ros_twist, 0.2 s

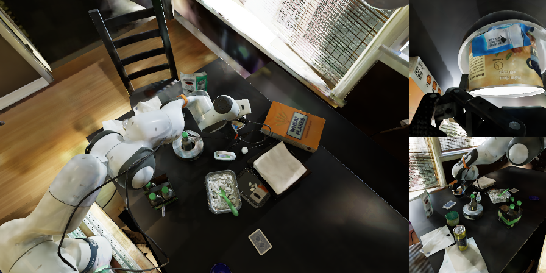R 867 -39 86, 47 5 -88, -11 99 0, 88. Camera 311 -319 1065, 33 30 -89, 65 -76 -1

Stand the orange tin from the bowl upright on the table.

twist: {linear: {x: -0.002, y: -0.002, z: -0.002}, angular: {x: 0.00, y: 0.00, z: 0.00}}
gripper: {position: 0.088}
